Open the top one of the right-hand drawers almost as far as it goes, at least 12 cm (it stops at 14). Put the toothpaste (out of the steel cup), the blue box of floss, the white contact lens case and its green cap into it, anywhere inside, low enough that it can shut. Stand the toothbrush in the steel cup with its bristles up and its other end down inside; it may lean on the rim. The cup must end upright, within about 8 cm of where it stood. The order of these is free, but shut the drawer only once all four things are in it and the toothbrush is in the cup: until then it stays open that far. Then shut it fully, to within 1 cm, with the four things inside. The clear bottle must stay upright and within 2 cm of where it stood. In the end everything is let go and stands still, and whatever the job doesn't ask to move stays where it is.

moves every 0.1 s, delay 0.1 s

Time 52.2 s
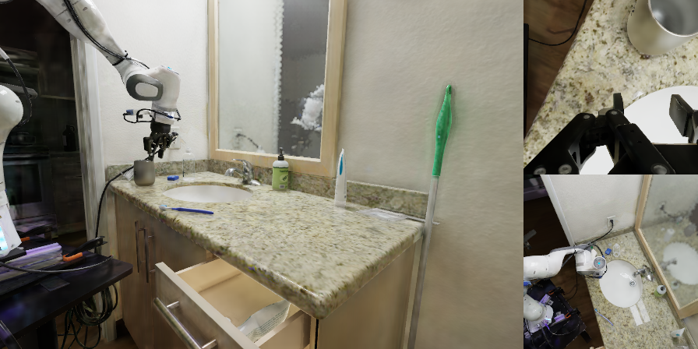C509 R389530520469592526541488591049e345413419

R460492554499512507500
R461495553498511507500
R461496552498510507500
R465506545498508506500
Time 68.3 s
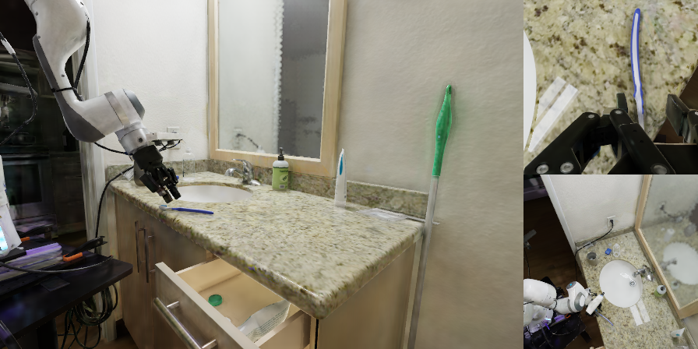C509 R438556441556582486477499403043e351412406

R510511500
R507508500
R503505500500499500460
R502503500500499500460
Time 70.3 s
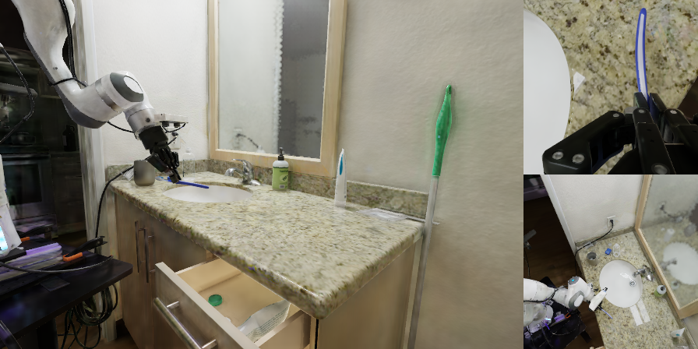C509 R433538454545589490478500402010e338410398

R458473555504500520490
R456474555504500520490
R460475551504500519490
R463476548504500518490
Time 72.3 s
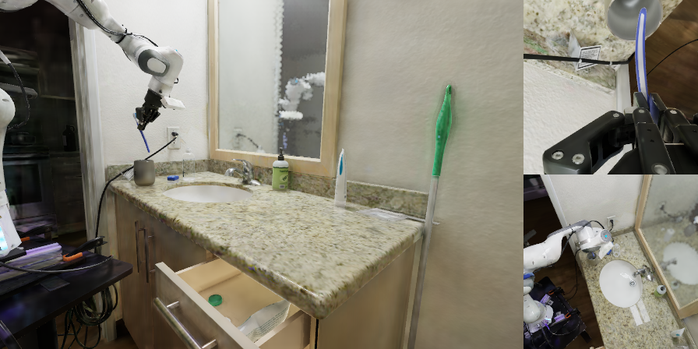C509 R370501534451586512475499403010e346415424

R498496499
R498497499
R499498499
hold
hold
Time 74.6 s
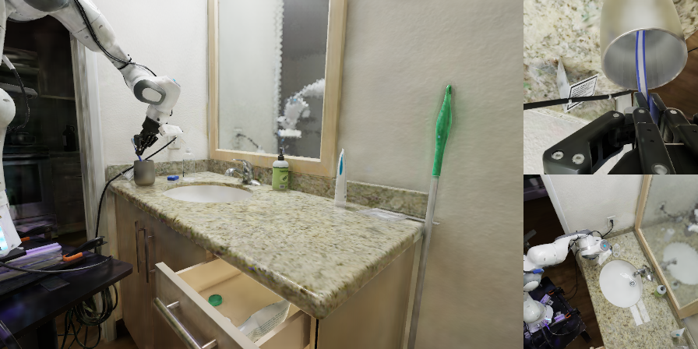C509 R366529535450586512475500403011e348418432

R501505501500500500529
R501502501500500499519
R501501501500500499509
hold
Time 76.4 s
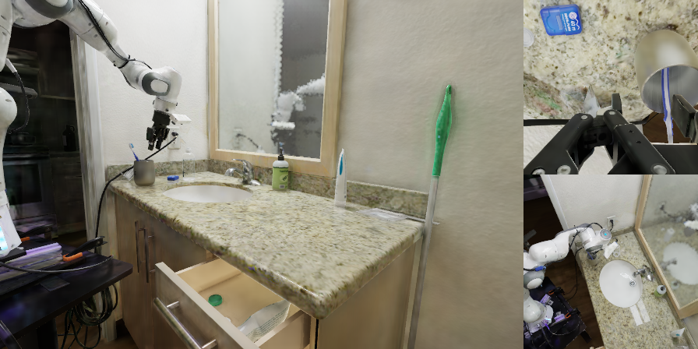C509 R382529550482598506485504401057e348424443

R517535543496494475518
R518534541495495476509
R515527534496496481514
R513521528496496485506
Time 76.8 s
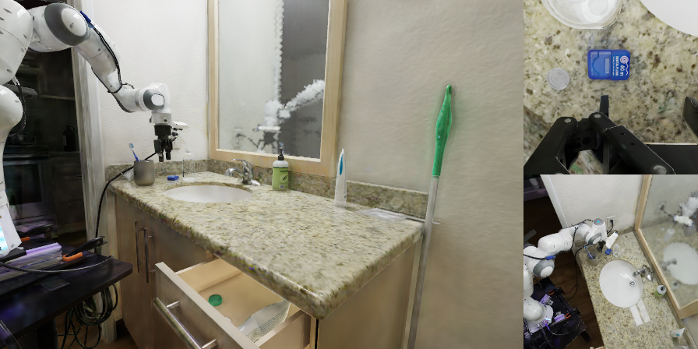C509 R386542565511599501493501400072e345434455

R510511517498498490505
R506507510498499493500
R502502504
R502500501
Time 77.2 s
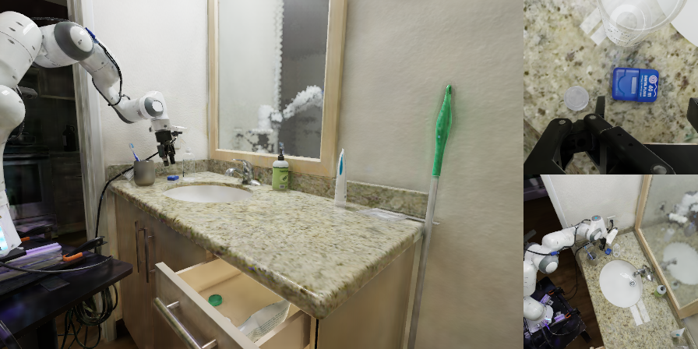C509 R389546570521598499496499400077e343440462

hold
hold
hold
hold
R502509501500502501500
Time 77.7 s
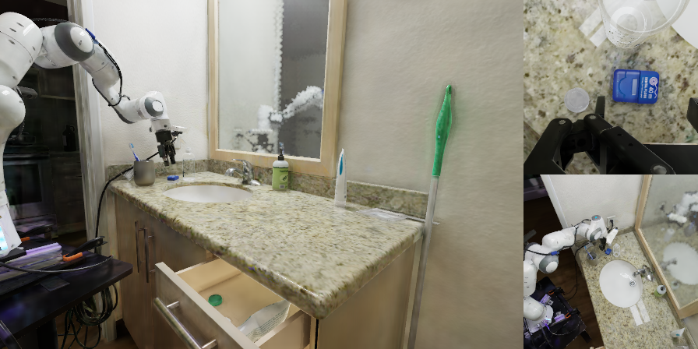C509 R389546570521598498496499400077e344442463

R504518502500503501500
R507527502500503500500
R507528503
R505522501
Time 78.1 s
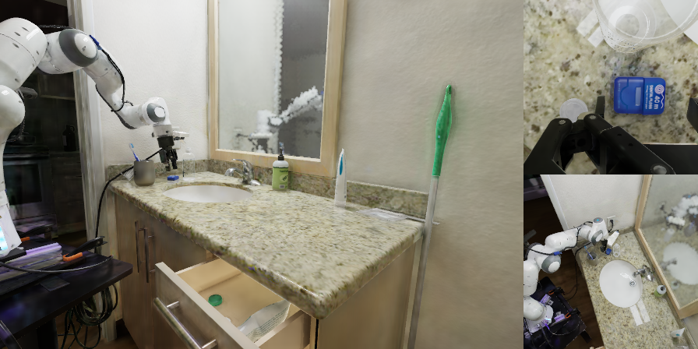C509 R392556570521598497493499400077e345446466

R504517501
R501510501
R500506501
R500502501501501500460
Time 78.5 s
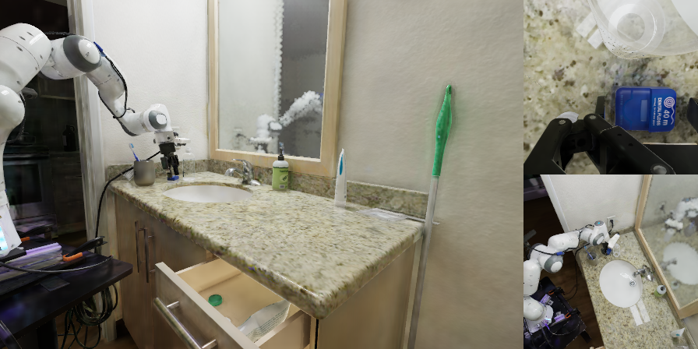C509 R393560570521598497493499400077e345448467

R500501500501501500460
R500501500500500500460
R500501499500500500460
R500500500500500500460
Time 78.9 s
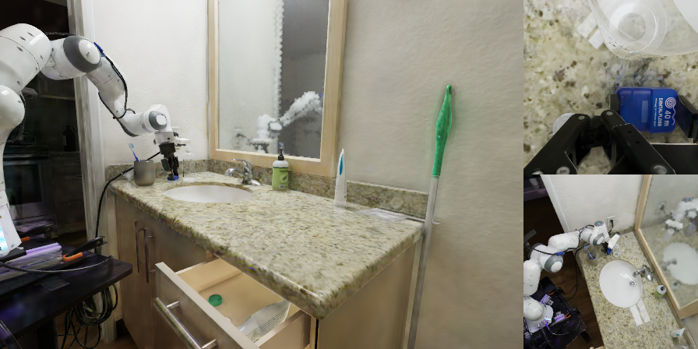C509 R393560570521598498492499400055e345448467

R500501500500500500460
R500500500500500500460
hold
R498493500
R497486500
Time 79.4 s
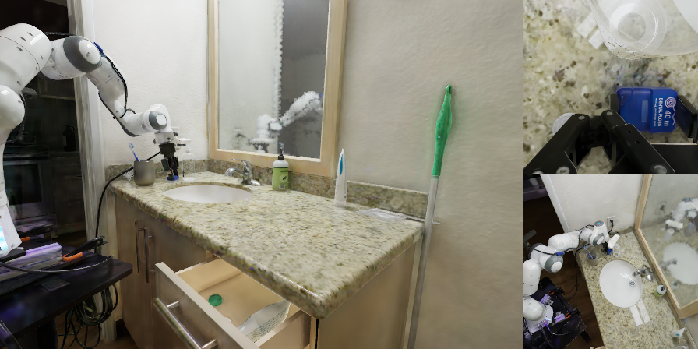C509 R392559570521598498492500400055e345446466

R493467499
R490454498
R493452489500503501490
R498459480501506501490
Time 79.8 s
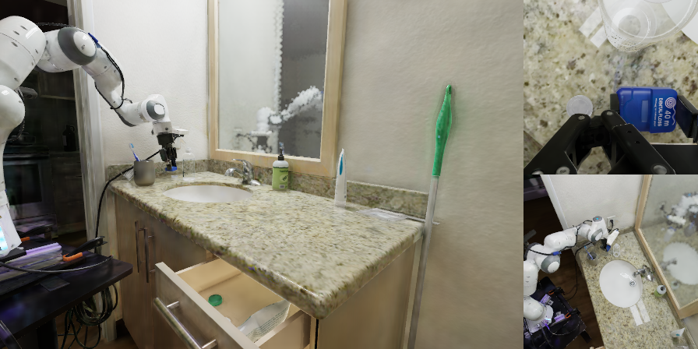C509 R389543570521598498490500400055e344440461

R511477463502511501490
R516487452503515501490
R522498440504518502490
R524502437505519502490
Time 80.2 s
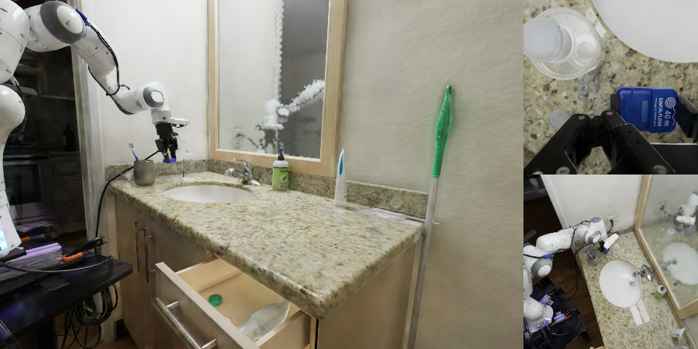C509 R396537552518598497469503405055e344428449

R525504434505519502490
R525504435505520502490
R525503435505520502490
R525502436504520502490
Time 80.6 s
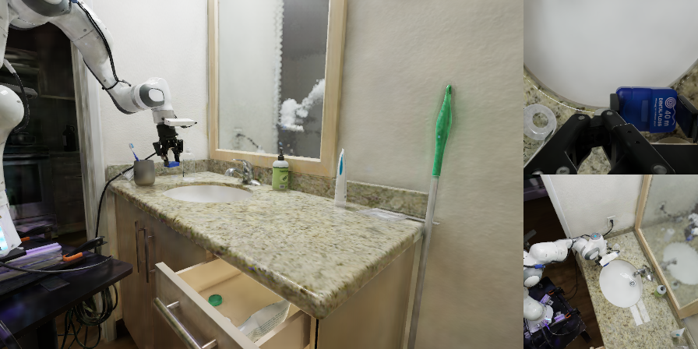C509 R407538524515599499442508419055e346419433

R525503436504520502490
R525503436503519502490
R526503435503519502490
R525503436503520502490
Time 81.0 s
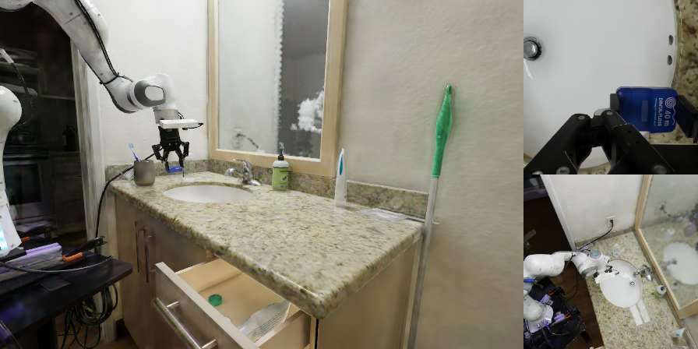C509 R419540497511599499420508441055e347413419

R525503437503520502490
R525504436503520502490
R526503436503520502490
R525503437503520502490
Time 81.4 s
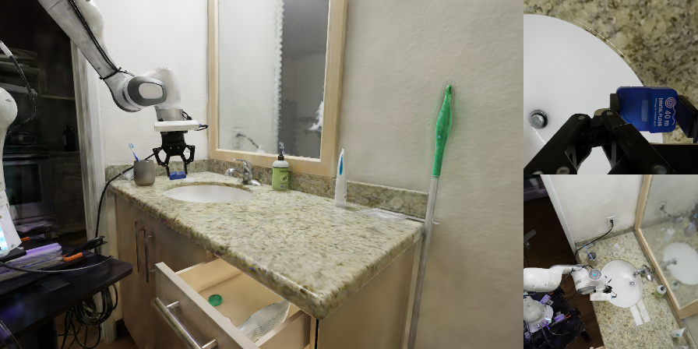C509 R430542470508600501405508469055e349411408

R525503437502520503490
R526503437502519503490
R526503438502520503490
R525503439502520503490
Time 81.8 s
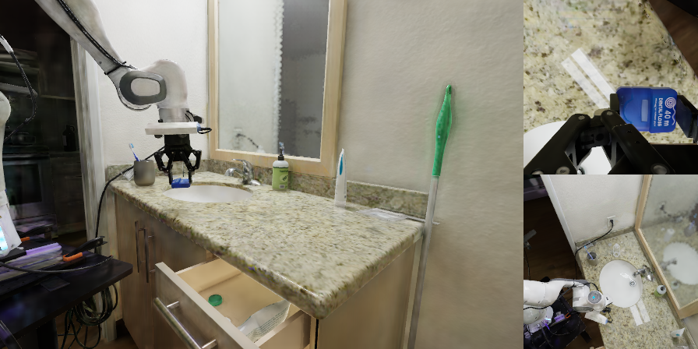C509 R441543443504600502400505499055e350411401

R525503438501520503490
R527504438501519503490
R527504438501519503490
R527504438501520504490
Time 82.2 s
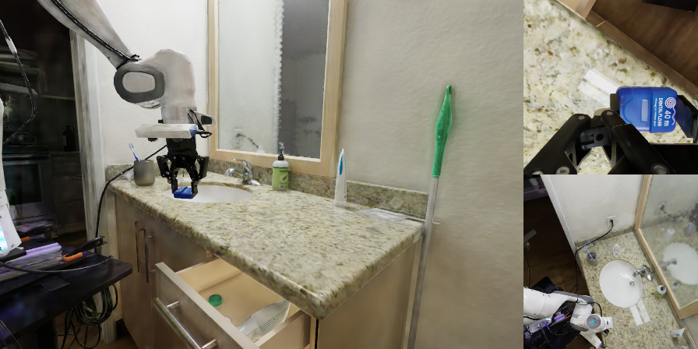C509 R453545413501600503406500533055e356413403

R527504438501520504490
R528504439501520504490
R527505440500519503490
R527505441500519503490
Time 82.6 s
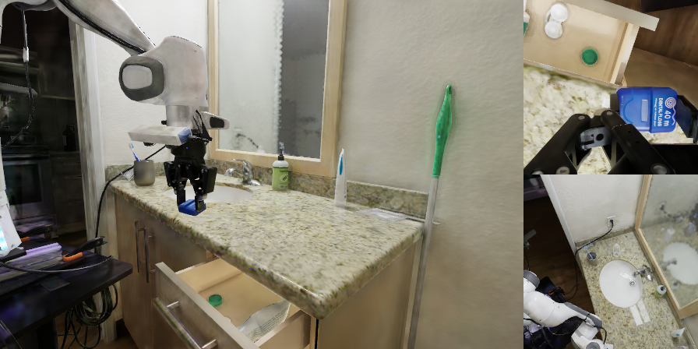C509 R463546389498600503418496557055e366417409

R522516452501515503490
R518527463502512504490
R511545483502507503490
R507555494503502502490e538530501
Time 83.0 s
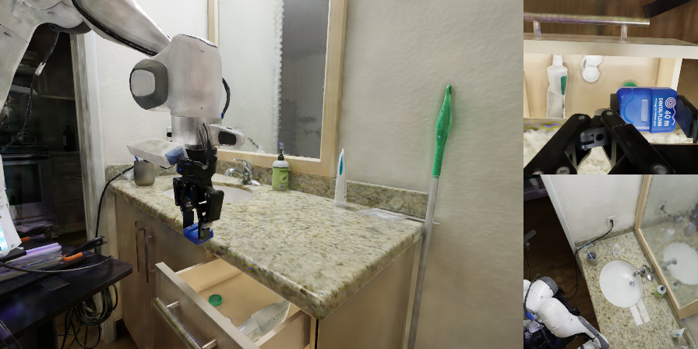C509 R470560373493600506430491571055e384429413

R502556502
R501551501501500500490
R500544505
R500543506
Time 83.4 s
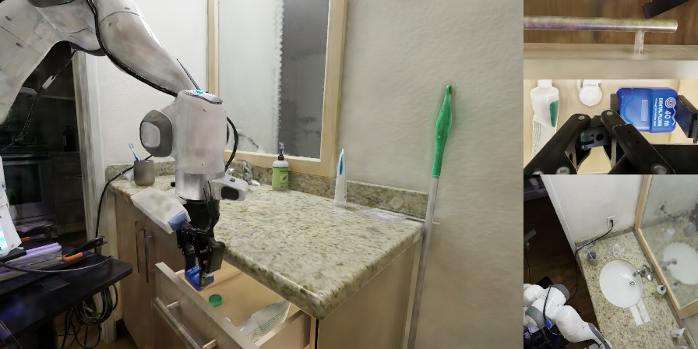C509 R469579374492599507431489571055e394438414

R500537503
R500530501
R501517502501500500514
R501511502501500500512
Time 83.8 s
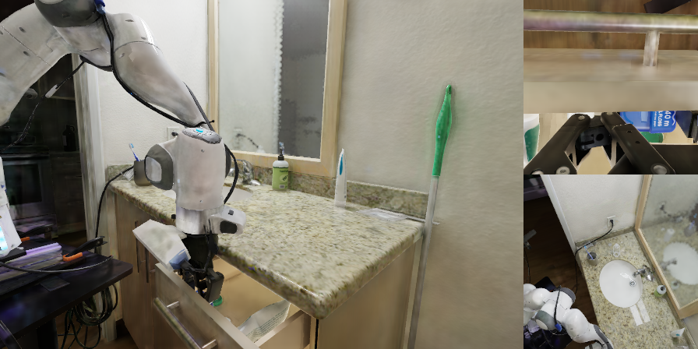C509 R468592375492599507431489571055e400445414

R502503501501500499512
R501501501500500499506
hold
Re500498496
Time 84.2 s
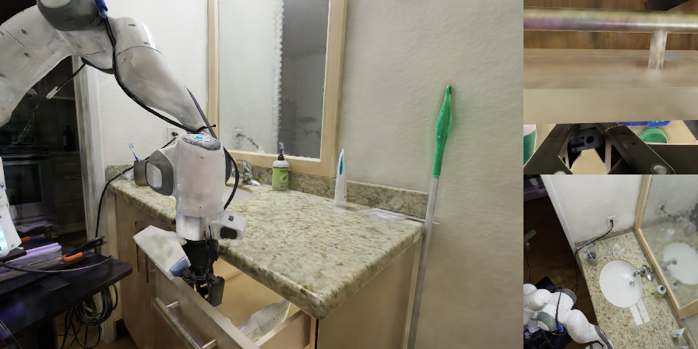C509 R468593375492599507431489571067e401447414

Re500498496
hold
hold
hold
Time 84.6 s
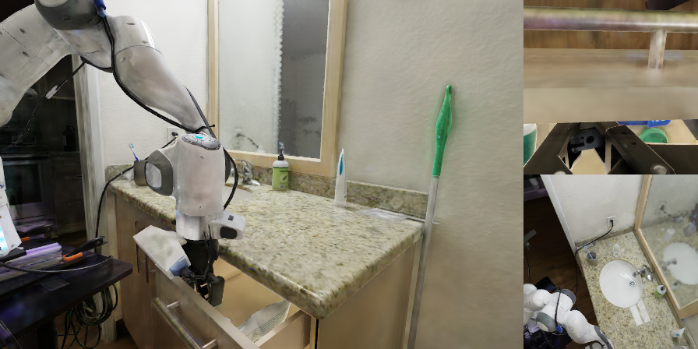C509 R469593375493599507431490571067e401446413

hold
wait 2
R501493499
R501487498
R502470498
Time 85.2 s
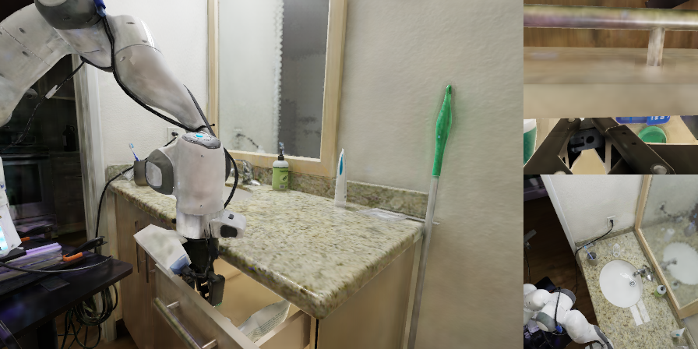C509 R469589374493599507431490571067e398442413

R502459498499500499500
R500450495498500498500
R496450491498500497500
R488461481500500497482
